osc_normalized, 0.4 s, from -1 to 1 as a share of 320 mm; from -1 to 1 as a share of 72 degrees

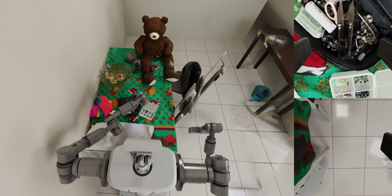R 399 -439 94, 27 -3 -96, 0 -100 3, 94. L 637 125 81, 20 21 -96, 87 -48 7, 86. Camera -150 -16 1395, 57 2 -82, 5 -100 2

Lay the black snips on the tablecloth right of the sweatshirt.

[0.000, 0.000, 0.000, 0.000, 0.000, 0.000, -1.00, 0.003, 0.004, -0.037, 0.001, 0.000, 0.002, -0.60]
